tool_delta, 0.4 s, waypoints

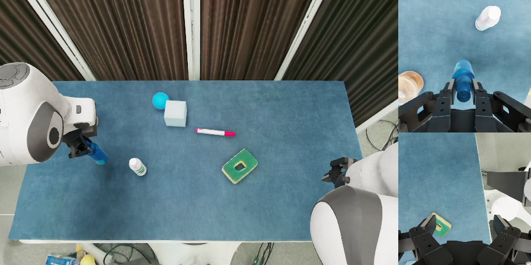R 268 578 76, -2 100 0, -19 -1 -98, 85. L -336 697 250, -1 100 -4, 19 -3 -98, 24. Camera 877, -1 93 38, 100 2 0

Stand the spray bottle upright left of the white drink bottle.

L514532530503502500476
